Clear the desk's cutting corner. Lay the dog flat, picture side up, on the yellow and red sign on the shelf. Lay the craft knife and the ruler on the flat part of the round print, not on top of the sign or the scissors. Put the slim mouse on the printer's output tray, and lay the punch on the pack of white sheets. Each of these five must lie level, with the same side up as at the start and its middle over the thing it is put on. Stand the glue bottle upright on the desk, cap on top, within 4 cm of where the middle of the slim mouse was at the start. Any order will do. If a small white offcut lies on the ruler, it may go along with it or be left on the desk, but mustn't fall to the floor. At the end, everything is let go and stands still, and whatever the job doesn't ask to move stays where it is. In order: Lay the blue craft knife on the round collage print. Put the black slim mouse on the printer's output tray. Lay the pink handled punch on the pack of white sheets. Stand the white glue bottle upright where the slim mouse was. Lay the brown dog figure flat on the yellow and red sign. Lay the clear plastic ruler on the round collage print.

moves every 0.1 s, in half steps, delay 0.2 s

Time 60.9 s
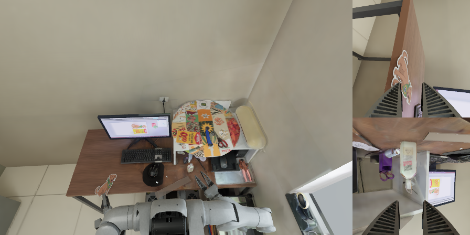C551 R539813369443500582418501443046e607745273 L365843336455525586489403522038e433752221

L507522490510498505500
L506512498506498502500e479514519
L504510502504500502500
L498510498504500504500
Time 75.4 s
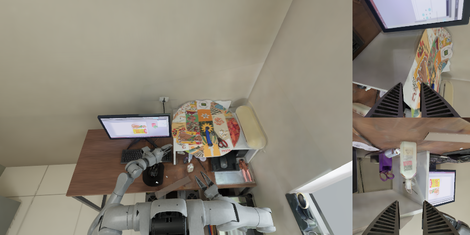C551 R539813369443500582418501443046e607745273 L489780403563544565530410532033e391758276

L498548460
L500554458
L501566448
L500552460
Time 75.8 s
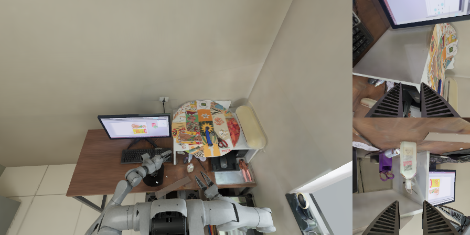C551 R539813369443500582418501443046e607745273 L488789395563543565530410531033e389755267

L502552458
L500560456500500500500
L501570446
L500552458
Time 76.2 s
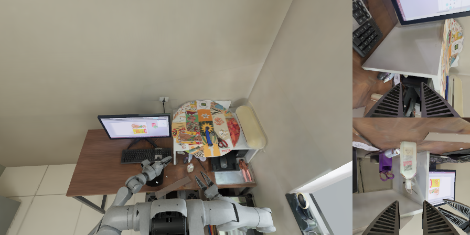C551 R539813369443500582418501443046e607745273 L488798388562543565530410531033e389753259

L502552460
L502558454
L501568446
L500550460
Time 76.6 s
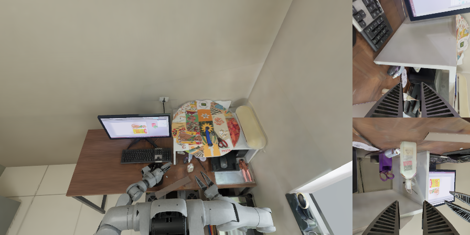C551 R539813369443500582418501443046e607745273 L488808380562542566529409531033e389752253

L500550462498502500500
L500556456
L499568448e516498471
L500550462e513500477
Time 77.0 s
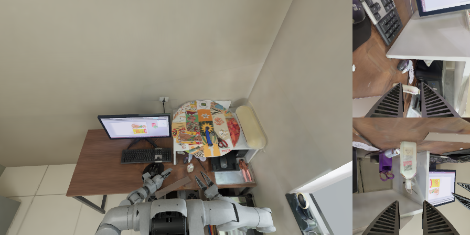C551 R539813369443500582418501443046e607745273 L489817373563542565529409531033e390751249

L502544464
L502544464
L498546464500500500500
L497538472
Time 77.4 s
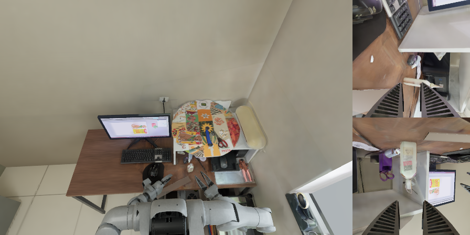C551 R539813369443500582418501443046e607745273 L489827365563542565529409531033e392750245

L497530480
L497524484
L497520486
L499518486
